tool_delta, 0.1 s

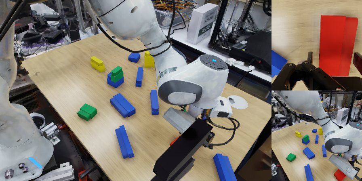R 203 588 374, 3 100 0, -62 2 79, 74. Camera 624, 0 68 74, 100 0 0

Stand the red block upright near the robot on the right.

R507508471515503501502
